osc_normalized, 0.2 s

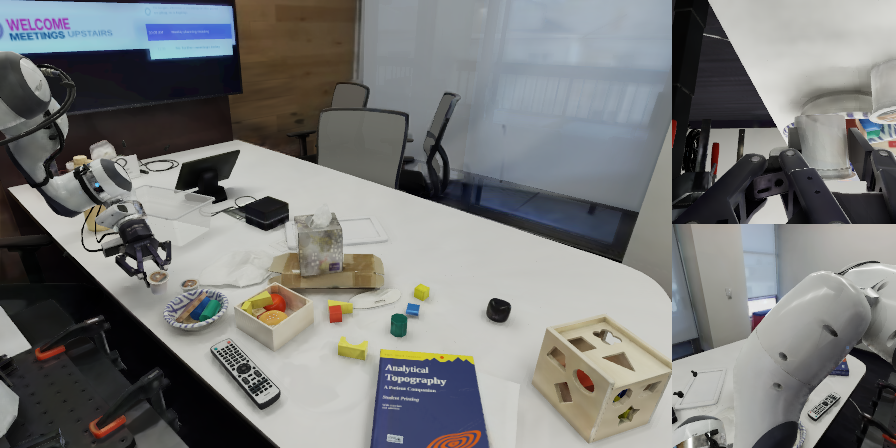R 422 310 75, -14 -77 -62, 98 -18 0, 39. Camera 35 -599 642, 69 58 -43, 64 -77 -1

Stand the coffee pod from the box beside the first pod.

[0.002, -0.001, -0.005, -0.007, -0.011, -0.020, 0.99]
